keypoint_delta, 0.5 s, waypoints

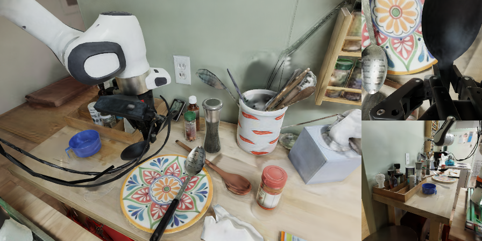R -126 409 489, 3 100 0, -89 3 45, 20. Camera 528, -4 58 81, 100 8 0

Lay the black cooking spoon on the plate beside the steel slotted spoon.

R489524406483501511519500492
